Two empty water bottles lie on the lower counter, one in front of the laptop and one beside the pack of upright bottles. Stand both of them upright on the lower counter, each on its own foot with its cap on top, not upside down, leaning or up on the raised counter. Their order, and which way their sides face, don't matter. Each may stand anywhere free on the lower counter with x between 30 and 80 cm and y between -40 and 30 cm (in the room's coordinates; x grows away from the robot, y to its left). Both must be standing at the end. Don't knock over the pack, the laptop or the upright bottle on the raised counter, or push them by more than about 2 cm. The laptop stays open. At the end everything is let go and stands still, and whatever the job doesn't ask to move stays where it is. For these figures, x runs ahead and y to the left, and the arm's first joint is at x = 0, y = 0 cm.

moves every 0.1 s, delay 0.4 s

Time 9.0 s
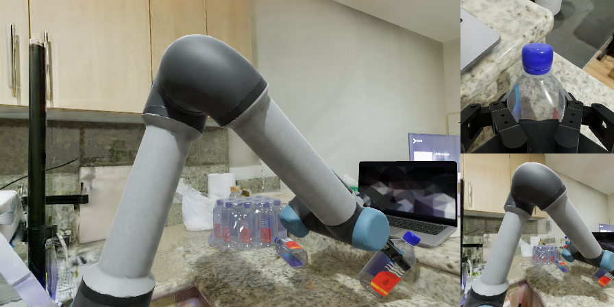C499 R606567390567574491473512404058

R509502487495499492490
R508502487495499490490
R509502487494498489490
R508503488494498488490
R508503489493498487490
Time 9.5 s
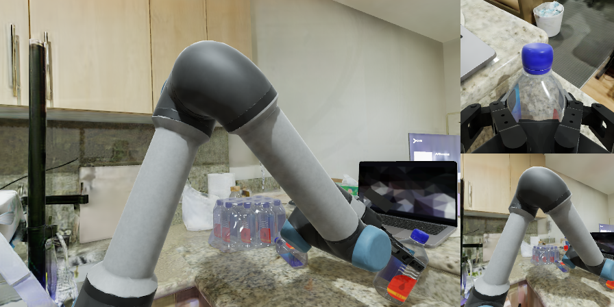C499 R610565385577563488477510403058

R507503490492498484490
R505504492491498481490
R503505495491498481490
R501508498495499489490
R501509500498499496490
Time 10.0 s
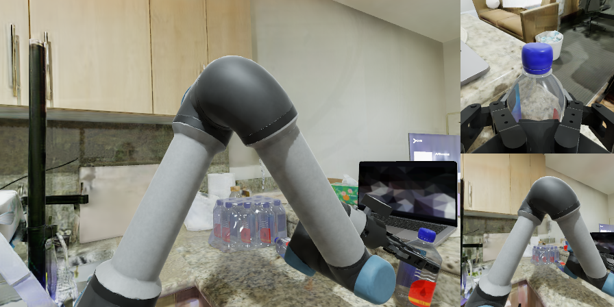C499 R614563380588545486481506402058

R501509500
R501510500
R501509500
R500508500
R500506500
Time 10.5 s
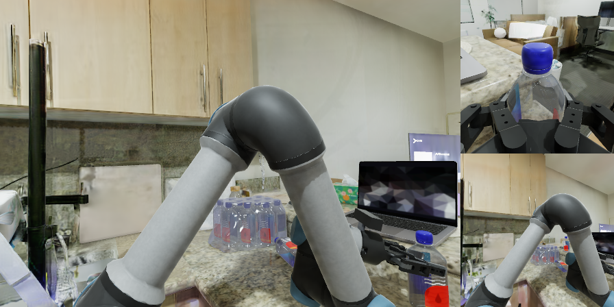C499 R615565378595526485484501401058

R500505500
R501505500499500501528
R501505500499500501528
R500505500499500501528
R500503500500500500518
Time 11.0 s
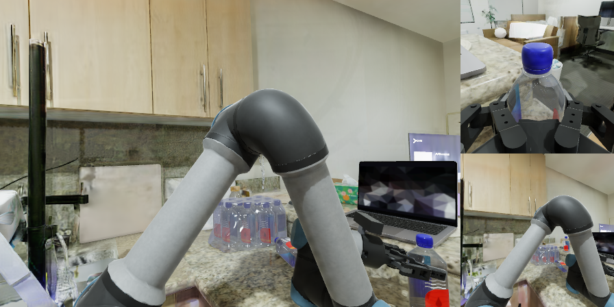C499 R615566378596526485484501401058

R496501501500500500505
R492499501
R488496502
R486493502
R484492503
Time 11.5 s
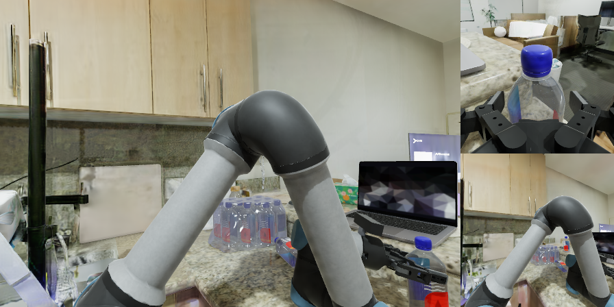C499 R615567378595526485484500401085

R484492502
R484491502
R488492502
R488491502
R488490502
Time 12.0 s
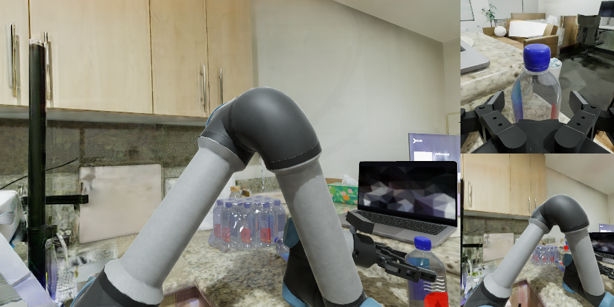C499 R609566379595526485484500401085

R485488502
R486488502
R485489502
R486489502
R485489502
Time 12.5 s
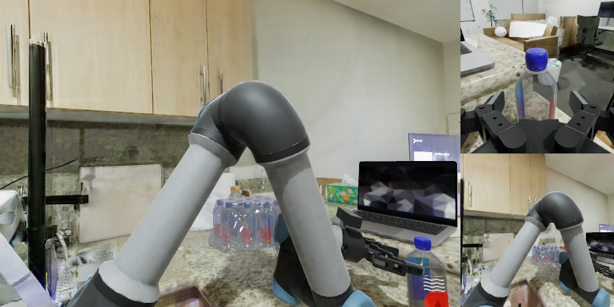C499 R604563380595526485484500401085

R490491501
R490490501
R491488501
R488486501
R488486501
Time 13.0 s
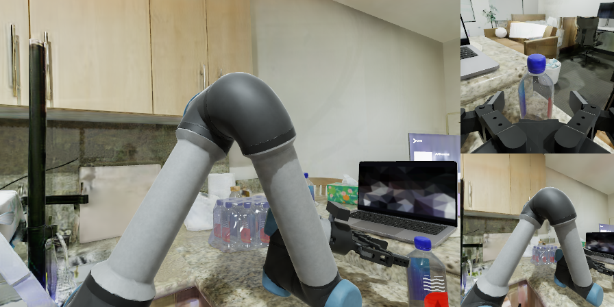C499 R598559381595526485484500401085

R488486501
R488485502
R489486502
R492490501
R496495500
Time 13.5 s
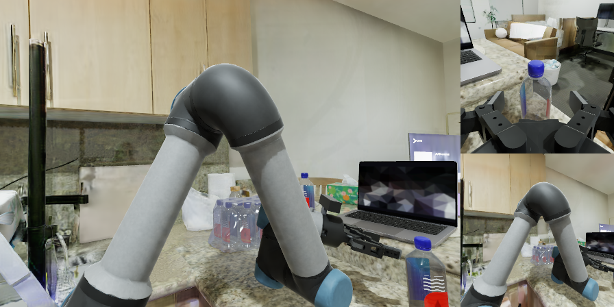C499 R593554382595526485484500401085

R498498499
R499499499
R499498499
hold
hold
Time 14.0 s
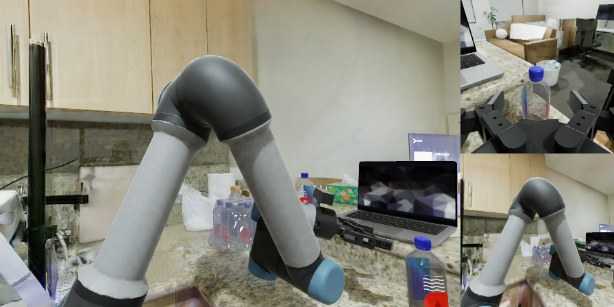C499 R590550382595526485484500401085

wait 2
R501501502499499501500
R503504507496497503500
R506508514492493506500
R509512521488489509500
R510516528485485513500
R510519533483481515500
R508522537481477517500
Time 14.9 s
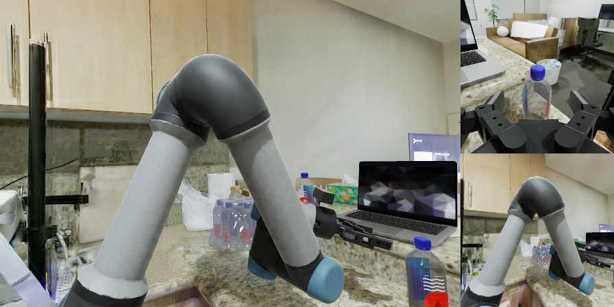C499 R591551384595528486487497401085

R505525539480474518500
R500527540480472519500
R494527540481469519500
R488526539482467519500
R481523538484465520500
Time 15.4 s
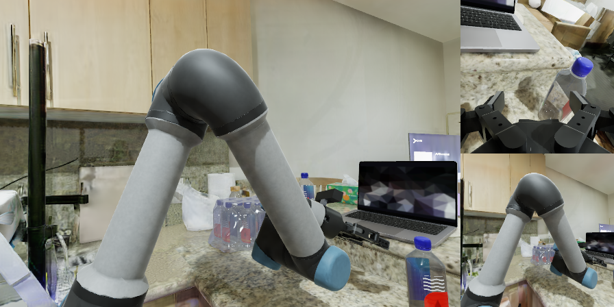C499 R594561397588548503518472406085

R475519535487464519500
R470514533491464519500
R466509530495465517500
R464502527498467517500
R463497524501469515500
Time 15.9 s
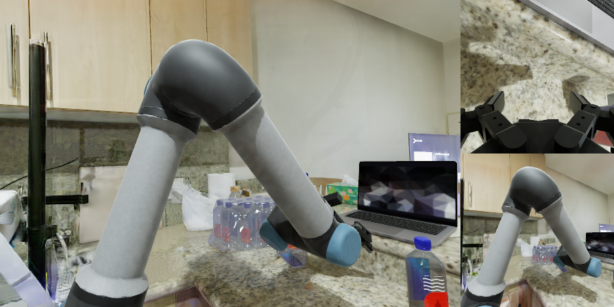C499 R588574415561576523570463439085

R464491521503472514500
R466488519505475512500
R470485516506478510500
R474484513506482508500
R480484510506486506500
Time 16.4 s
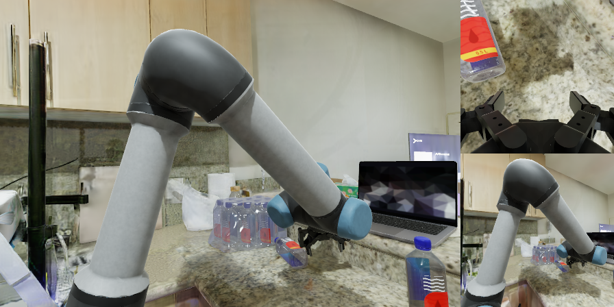C499 R571577427519589541598484488085

R486487507505490505500
R493491505504494503500
R498495502
R501496501
R502497500
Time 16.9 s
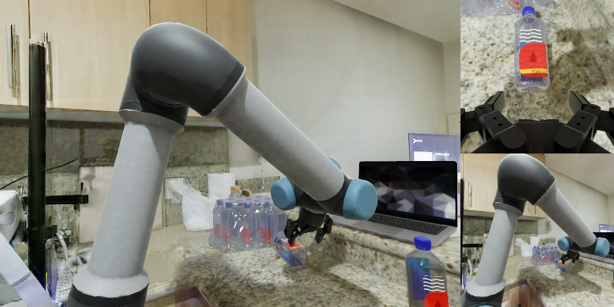C499 R558572433492586550598499517085

R502498501
R502498501
R502498501
hold
hold
hold
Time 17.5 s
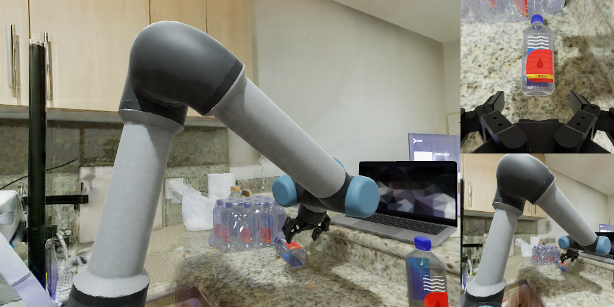C499 R556570434489585552598500521085

hold
R499505503
R499511506
R498515509
R498516509
R497516509
R497514507
R497514507
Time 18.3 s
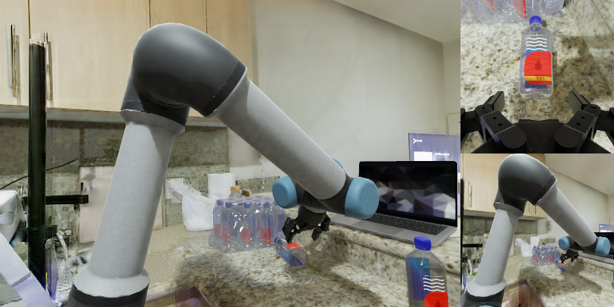C499 R557571435489585552598500521085

R497515507
R497518508
R496518508
R496518509
R497514507
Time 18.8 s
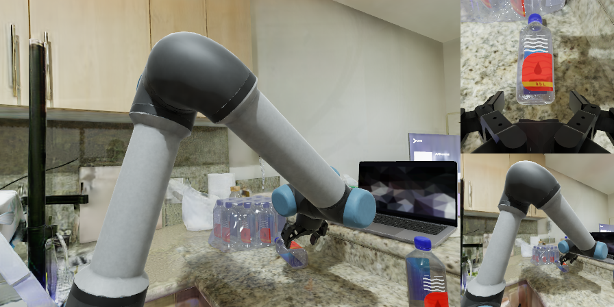C499 R556577439489585552598500521085

R497514506
R497514506
R497516508
R497514506
R498512506
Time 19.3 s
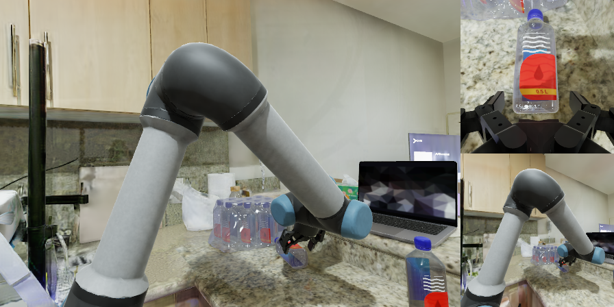C499 R555582442489585552598500521085

R498511505
R498510504
R498508502499500500460
R498507502499500500460
R498505502499500500460
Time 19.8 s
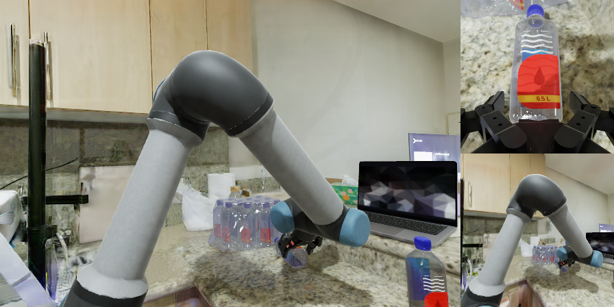C499 R555587445489585552598500521085

R499504501500500500475
R499503501500500500485
R499503500500500500486
R499500500499500500486
R499496499
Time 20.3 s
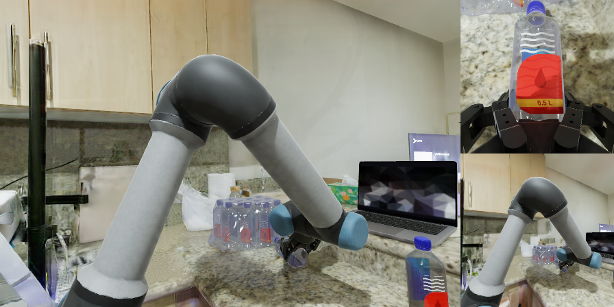C499 R554589446489585552598500521058

R499491499
R499488498500502500490
R499487494500505500490
R498488490500509500490
R499492492500507500490
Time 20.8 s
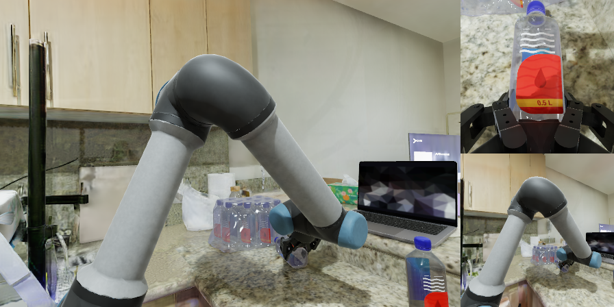C499 R554588446489585551598500521057

R499496496501503500490
hold
hold
hold
hold
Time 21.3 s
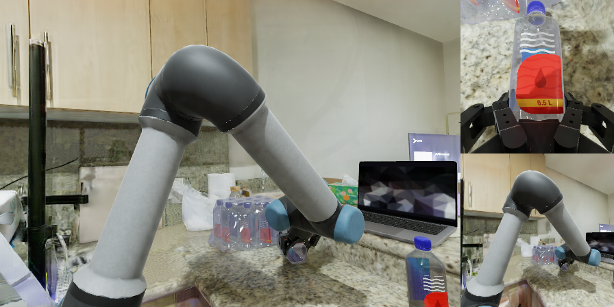C499 R554584444493585552599500513057

R499499493500505500490
R498499488500510500490
R498498484500514500490
R499499490500509500490
R498499489500509500490
R498500487500510500490
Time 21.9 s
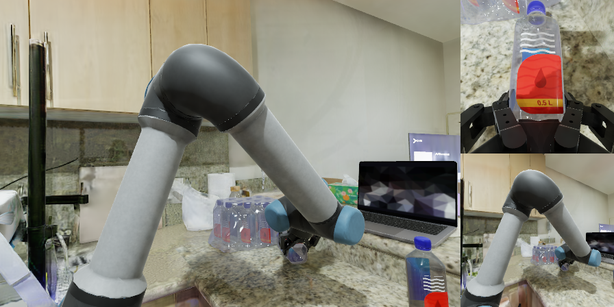C499 R553584443495585553599500510057

R497500483500514500490
R498500484500514500490
R497500484500514500490
R498500484500513500490
R498500489500509500490
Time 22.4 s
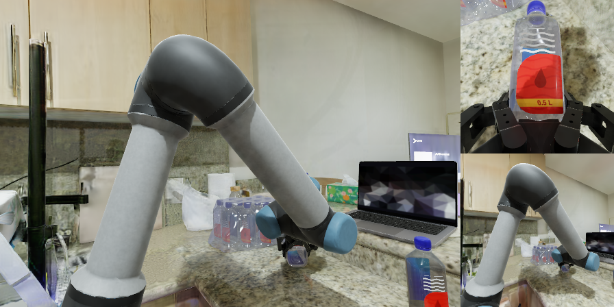C499 R552583437504585553600500492057

R499500489500509500490
R498501487500511500490
R497501483500513500490
R497502483500513500490
R497502484500513500490
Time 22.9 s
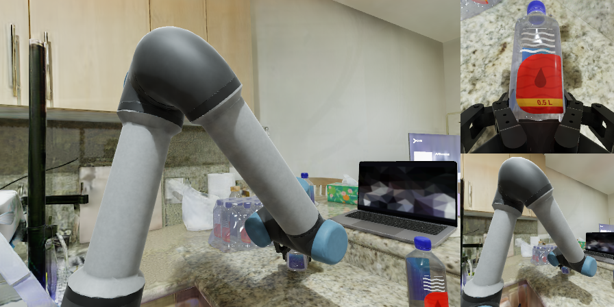C499 R552583431514585551596500474057

R497502484500514500490
R498501490500509500490
R498501489500509500490
R498502488500510500490
R497502484500513500490
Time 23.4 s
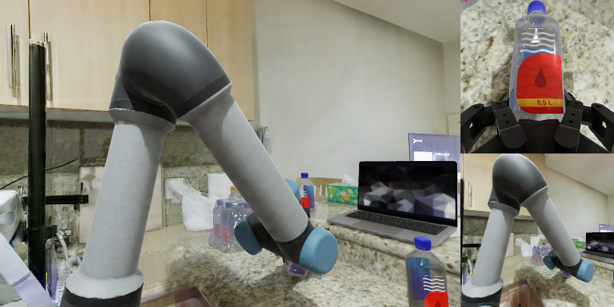C499 R551584424524585547589500455057

R497503484500513500490
R496503484500513500490
R496503484500514500490
R497501490500509500490
R497502490500509500490
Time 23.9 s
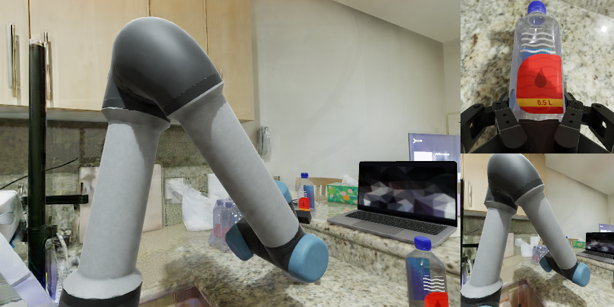C499 R550585418532585543580500440057

R497503488500509500490
R496504484500513500490
R497502489500509500490
R498505491500508500490
R498507490500508500490
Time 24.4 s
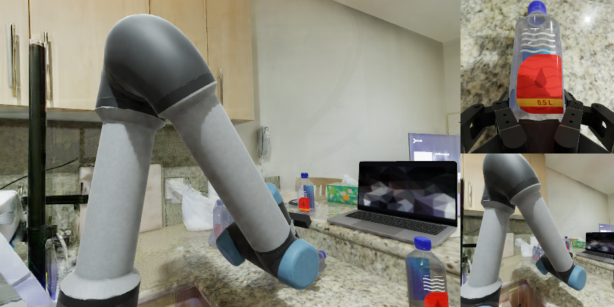C499 R549586412539585536568500427057

R498509492499507500490
R498508496499503500490
R498506500500500501527
R499504500500500501527
R499503500500500501527
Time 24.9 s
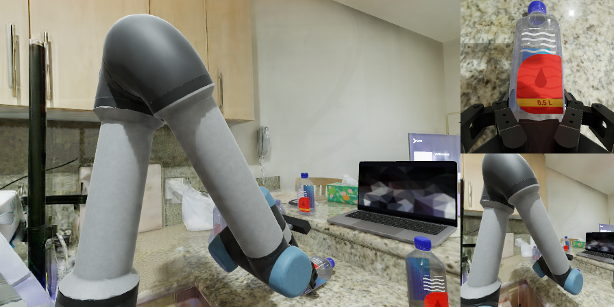C499 R548588407544585530556500417058

R499502500500500500518
R499501500497500505505
R499500500493500509500
R503498502490500514500
R506497505490500515500
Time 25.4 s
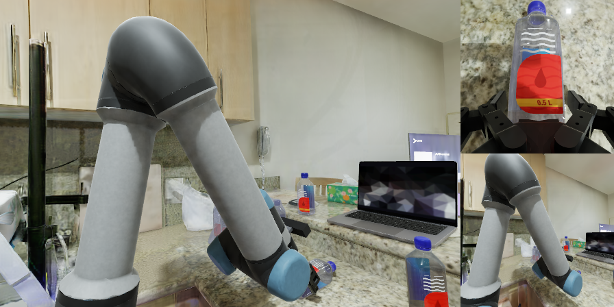C499 R548589406544585529555500416082

R511497508490500516500
R512497509490500515500
R510498507493500510500
R510499507494500509500
R511501507494500510500
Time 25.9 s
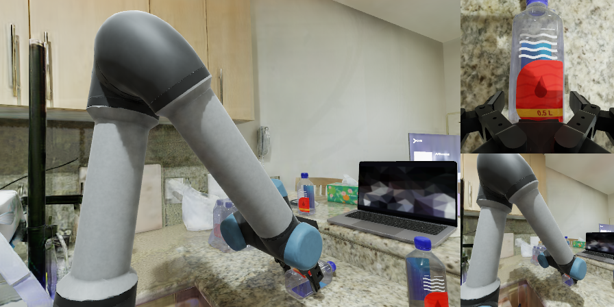C499 R549589407528594518555500416085

R513501509493500511500
R512502508492500511500
R512502509492500511500
R512502508493500511500
R511503508493500512500
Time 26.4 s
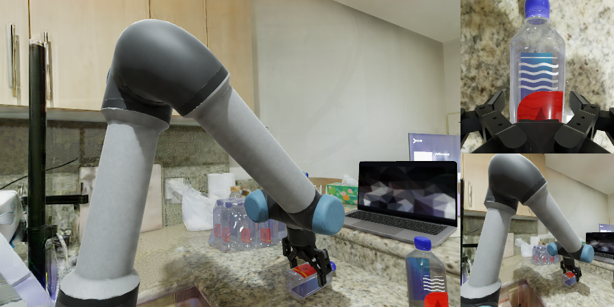C499 R554588410511599507555500416085

R511503508492500512500
R510503507492499511500
R508504506492499512500
R506505505491500513500
R505504504494500510500
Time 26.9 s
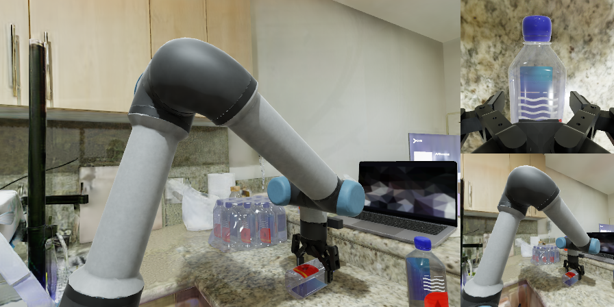C499 R559589413493600495555500416085

R502504502495500507500
R500504501496500506500
R501503501497500505460
R501502501499500502460
R500501500500500500460
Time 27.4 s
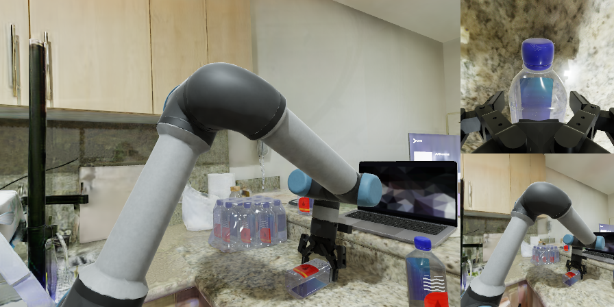C499 R562590415476596484555500416085

R500501500500500500475
R500501500500500500485
R500501501500500500485
R500497501502499498486
R500493501504498496490
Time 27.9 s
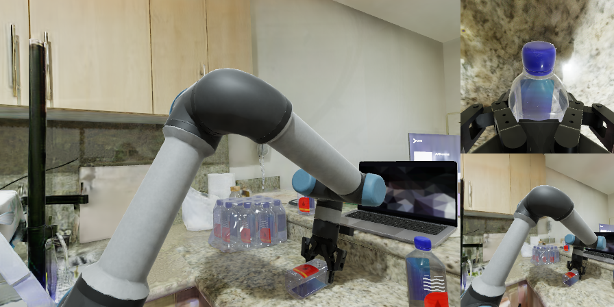C499 R562591416472594481555500416058

R500488500507497494490
R501486500508497493490
R501484500509497492490
R501483501510497492490
R500486500508498494490
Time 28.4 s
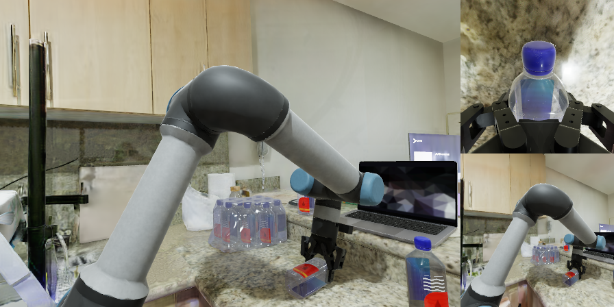C499 R562589416475595483556501417058

R500491500504499497490
R500496499
R500498499
hold
hold
